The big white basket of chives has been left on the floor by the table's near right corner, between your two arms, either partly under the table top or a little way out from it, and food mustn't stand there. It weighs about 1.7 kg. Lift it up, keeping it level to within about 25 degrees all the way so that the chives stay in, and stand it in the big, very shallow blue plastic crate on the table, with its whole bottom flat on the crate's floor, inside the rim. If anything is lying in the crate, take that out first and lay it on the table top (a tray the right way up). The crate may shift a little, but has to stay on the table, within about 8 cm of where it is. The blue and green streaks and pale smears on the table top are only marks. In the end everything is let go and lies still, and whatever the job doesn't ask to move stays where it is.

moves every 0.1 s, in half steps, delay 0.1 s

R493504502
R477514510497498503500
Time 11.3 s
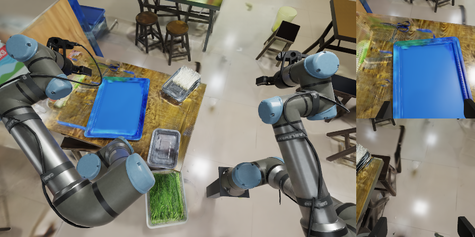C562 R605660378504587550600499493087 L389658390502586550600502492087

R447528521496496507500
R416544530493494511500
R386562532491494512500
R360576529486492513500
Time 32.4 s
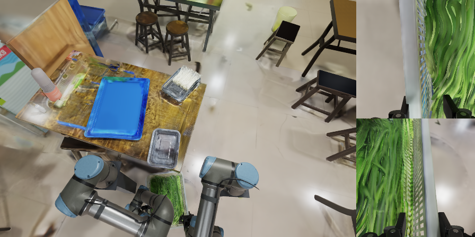C562 R522910245493581559599500512044 L447910234500600500599500513044

R513500466 L513498468
R513498466 L512498470
R513498466 L512498470
R513498468 L512498470
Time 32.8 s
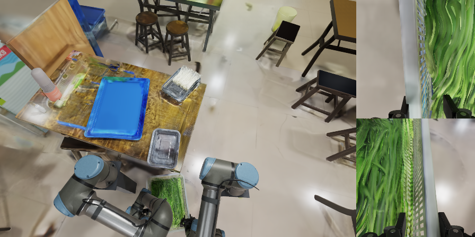C562 R524910239493581559599500512044 L450910229500600500599500513044

R515500467 L514500471
R514500469 L513500473
R510500478 L509498480
R509498480 L509498482
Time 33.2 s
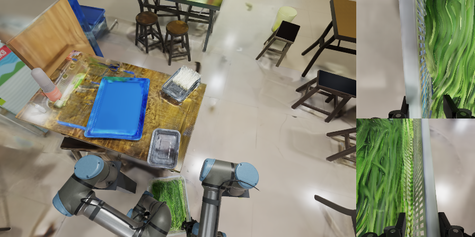C562 R526910235493581559599500512044 L452910224500600500599500513044

R510498478 L509498482
R510498476 L509498480
R510500478 L509498482
R509500480 L508498484
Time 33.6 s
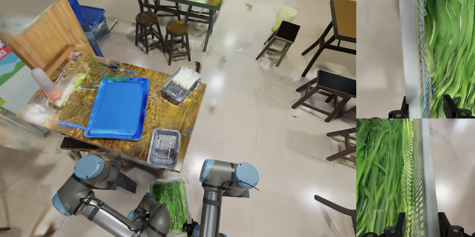C562 R528910232493581559599500512044 L453910221500600500599500513044

R509500480 L508498484
R507498483 L506498485
R508500484 L508500486
R508500484 L507500487
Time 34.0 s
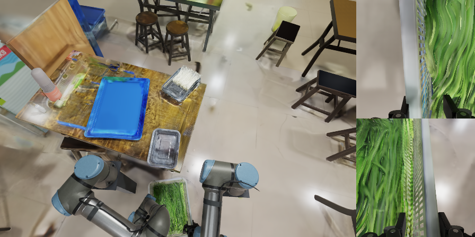C562 R529910229493581559599500512044 L455910219500600500599500513044

R508502486 L507500489
R505502487 L504500491
R505502487 L504500491
R505502489 L504500491
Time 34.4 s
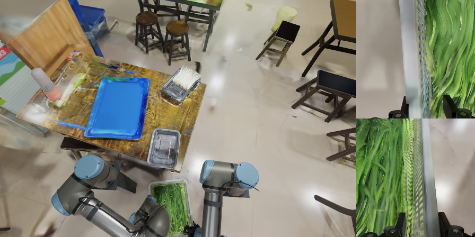C562 R530910227493581559599500512044 L456910217500600500599500513044

R504500491 L504500493
R504500491 L504500493
R504500493 L504500493
R504500491 L502500492
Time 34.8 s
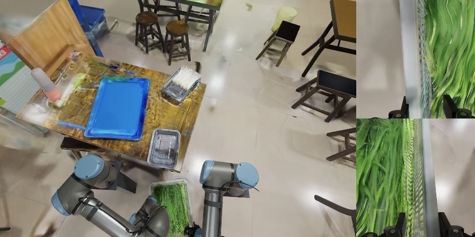C562 R531910226493581559599500512044 L456910216500600500599500513044

R504500493 L502500492
R504500493 L502498492
R504500493 L504500493
R504500493 L504500493
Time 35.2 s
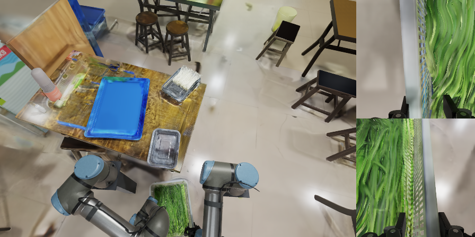C562 R531910225493581559599500512044 L457911215500600500599500513044

R504500493 L504500493
R502500492 L502498494
R504500493 L502498492
R504502491 L504500493
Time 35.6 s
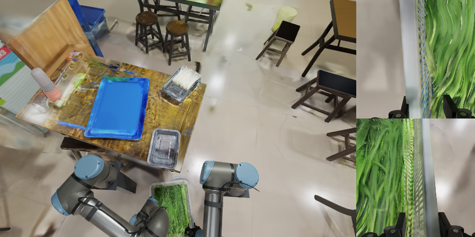C562 R532911225493581559599500512044 L457911215500600500599500513044

R504500493 L503500495
R501500496
hold
hold
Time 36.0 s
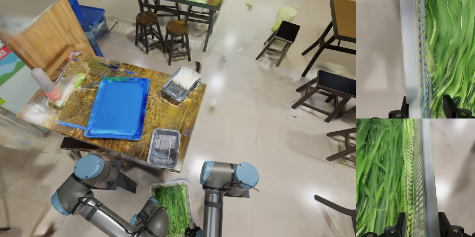C562 R532911224494581559599500512044 L458911214500600500599500513044

hold
R501500498500502500530 L501498498500502500530
R501500498500502500530 L501498498500502500530
R501500498500502500530 L501500498500502500530
R501500498500500500523 L500500500500500500524
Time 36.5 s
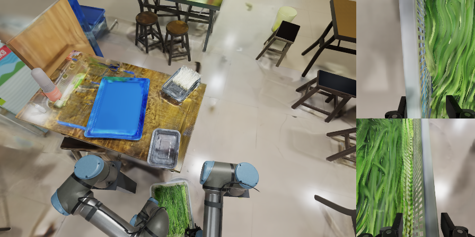C562 R532911224494581559599499511057 L458911214500600500599500512056

R501500498500500500511 L500500500500500500511
hold
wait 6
R497500510494500498500 L499500510
R496500522490500499500 L498500522504500501500
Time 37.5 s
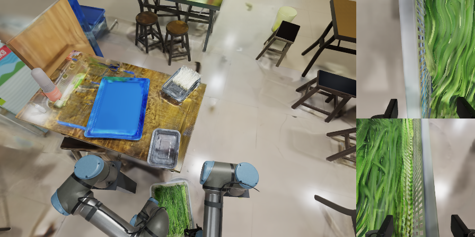C562 R532911224494581558599500511074 L458910214500600500599500512074

R496500532486500498500 L496502532506500500500
R496502532488500499500 L493504533508500500500
R497504536488500499500 L496502532506500500500
R497504536488500499500 L495502534508498502500
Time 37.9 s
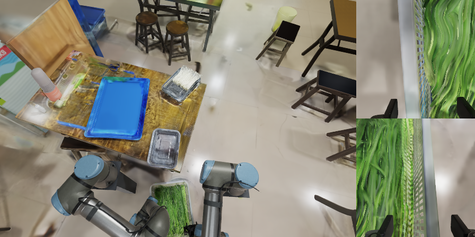C562 R532911228495586551599500511074 L458910218500600503599500511074

R499502537486500498500 L493502535508498502500
R497502536486500496500 L493504535508500502500
R497502536486500496500 L493502533
R497504536488500499500 L493504533506500502500
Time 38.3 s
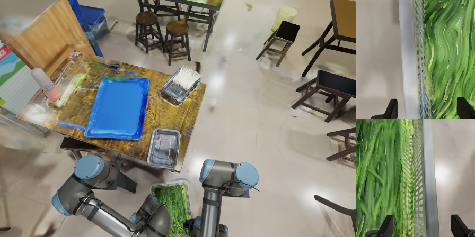C562 R531911233496590543599500511074 L457910224499600508599500512074

R497502536488498499500 L493502533506498502500
R499502537488498499500 L495504536508498502500
R497502536486500498500 L493502535506500502500
R499504535488500499500 L493502533506500502500
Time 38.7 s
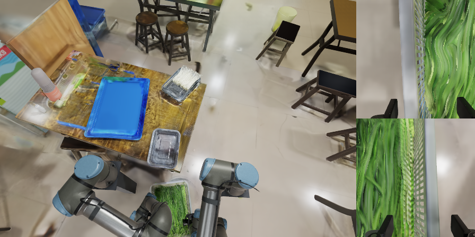C562 R530911238496593535599500511074 L457911229499599511599500512074

R498502524492500498500 L494502523
R500502523494500498500 L496502522504500501500
R498502522492500498500 L494504521506500502500
R499502527492500498500 L494502523
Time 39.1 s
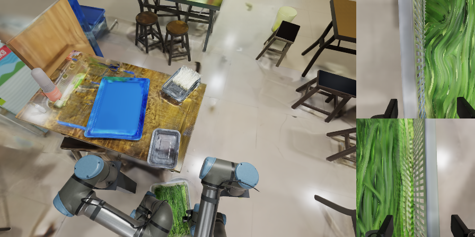C562 R530911242497595530599500511074 L456911233498599513599500512074

R498502524492500498500 L494502521
R500502523494500498500 L495502519504498501500
R500502523494500500500 L495502519
R501500521494500498500 L493504519
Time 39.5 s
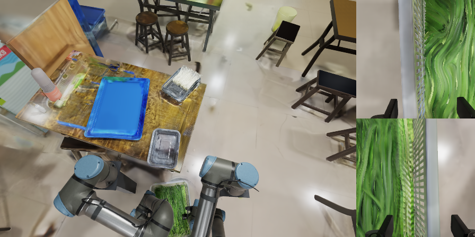C562 R529912245498597525599500511074 L456911236498599516599500512074

R499500520494500498500 L495502517502500501500
R499500518 L496502515
R502502517496500501500 L496502514504500501500
R502502515 L495502511
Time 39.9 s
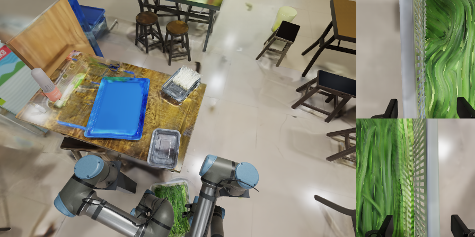C562 R529911247498598521599499511074 L456911239498599517599500512074

R500502515496500499500 L495502513
R500502515 L495502511
R500502515498498499500 L495502511502500501500
R501500513498500499500 L496502509
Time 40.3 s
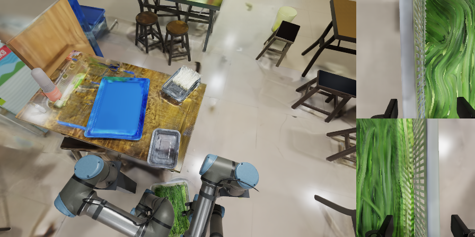C562 R529912248498598519599500511074 L455911240498598518599500512074

R501500513 L496502509
R501500513498500499500 L496502509
R501502511 L496502509502500501500
R501502511498500499500 L496502509
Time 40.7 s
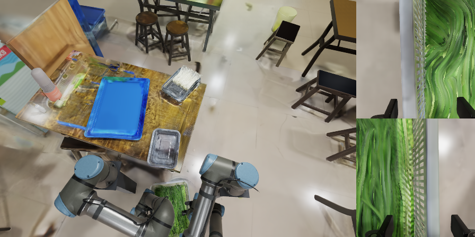C562 R529912249498599517599500511074 L455911241498598519599500512074

R501502511 L496502509
R501500511496500499500 L494502509504500501500
R501500513 L496502509
R501500513 L496502509
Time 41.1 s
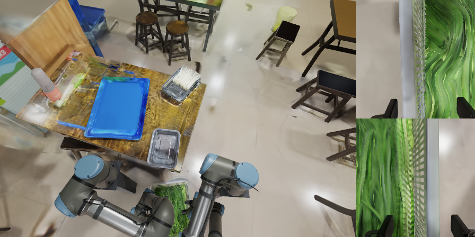C562 R529912250498599515599500511074 L455911242498598520599500512074

R501502513 L498502506
R501502511498500499500 L498502508
R502502509498500499460 L497502505502498501460
R502502507498500499460 L497500505502498501460
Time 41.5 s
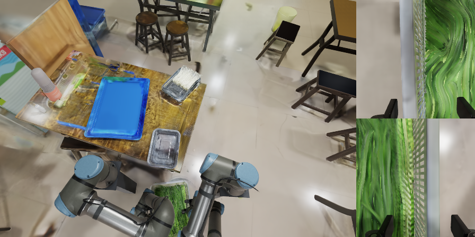C562 R529912251499599514599500511073 L455911243498598520599500512074

R500500506500500500460 L495502503499498502460
R501500504500500500460 L499500502500500500460
R499500504502500501460 L502500501500500500460
R499500504502500501460 L500498500501500498460
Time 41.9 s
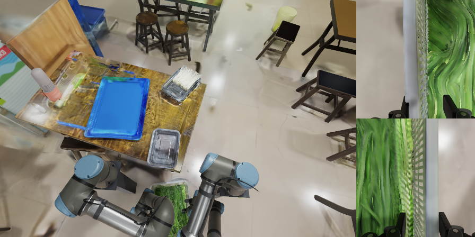C562 R529912252499599513599499511044 L454911243497598520599500512044

R499500504502500501460 L500498500500500500460
hold
hold
hold
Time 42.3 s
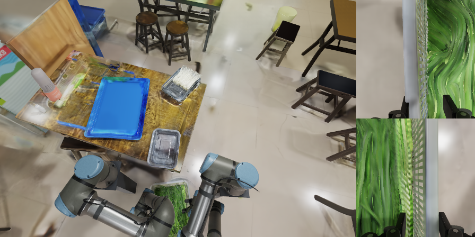C562 R529912252499599514599499511044 L454911243497598520599500512044

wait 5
R499484502 L500484500
R500468500 L500468500
R499440496 L499440496
R498426491 L498426491
R495402480 L496402482
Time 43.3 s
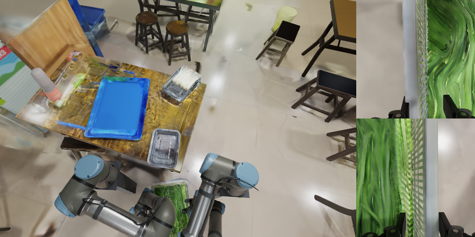C562 R529905252499599515599500511044 L454904243497598520599500512044

R495390472 L493390478500502500490
R492378459498504499490 L492378467500504500490
R492376452 L489378462
R489376447 L488378458501504498490
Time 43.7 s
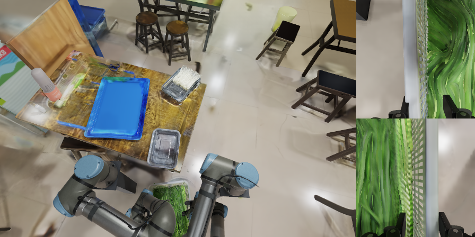C562 R528885246499599514599500510044 L453884239497598520599501511044

R488378445500504500490 L487380455501504498490
R485380440 L486380453
R485380438500506500490 L486382451500506500490
R485380440 L486382451
